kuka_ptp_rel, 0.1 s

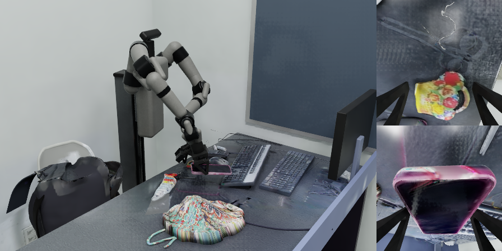R joints -79 53 -112 -84 -85 -17 0, 393 -291 92, 32 11 -94, -34 94 0, 84. L joints -39 -3 -91 -92 -22 73 -59, 272 -136 21, -2 0 -100, -94 34 2, 89. Camera 833 -1713 839, -32 88 -34, 94 35 0

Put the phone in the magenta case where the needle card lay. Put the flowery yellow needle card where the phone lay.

R: PTP_REL {A1 -0.05, A2 -0.33, A3 0.04, A4 -0.39, A5 0.24, A6 -0.05, A7 -0.38}
R: GRIP(69.6)
L: PTP_REL {A1 -2.25, A2 0.78, A3 0.25, A4 -2.90, A5 0.78, A6 1.51, A7 -1.21}
L: GRIP(90.0)
